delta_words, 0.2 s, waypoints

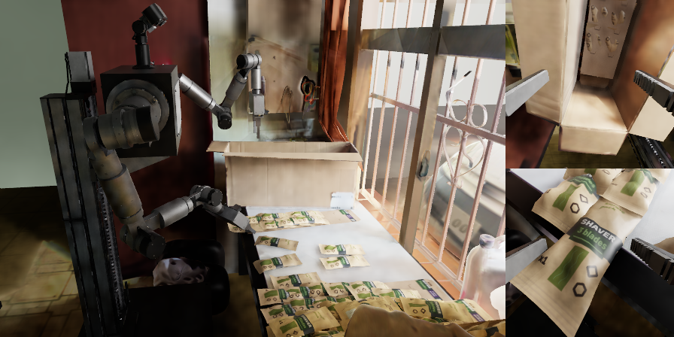R -33 700 1253, 48 70 52, 74 0 -67, 90. L 17 405 1569, 1 100 -1, 13 -1 -99, 92. Camera 717, 0 34 94, 100 0 0

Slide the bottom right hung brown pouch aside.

R right 0 open 1 L tipaway 0
